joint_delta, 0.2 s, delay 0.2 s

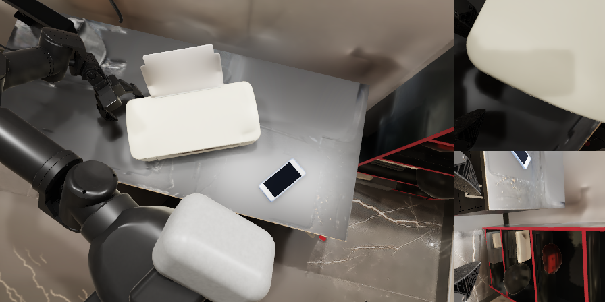R joints 32 -8 -59 -140 -1 43 78, 273 -443 208, 75 31 -59, 39 -92 2, 92. L joints 125 77 79 -87 1 -38 -40, 172 509 46, -3 -35 -94, -97 23 -5, 92. Camera 149 13 1102, 15 15 -98, 70 -72 0

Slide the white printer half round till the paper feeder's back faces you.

L506479485459479506528499
